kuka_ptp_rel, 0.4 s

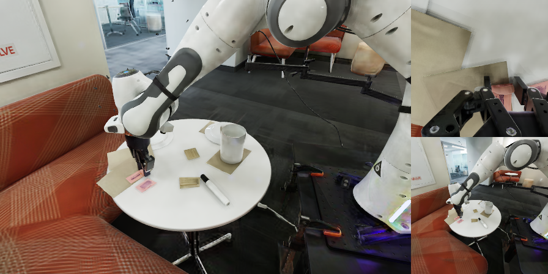R joints -2 56 -2 -83 3 140 -61, 707 -43 15, 0 0 -100, -81 59 0, 33. Camera 375 496 566, 17 -81 -57, -98 -21 1

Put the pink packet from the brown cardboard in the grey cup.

PTP_REL {A1 2.57, A2 -6.97, A3 -2.91, A4 2.85, A5 -0.14, A6 -14.05, A7 10.71}
GRIP(0.0)
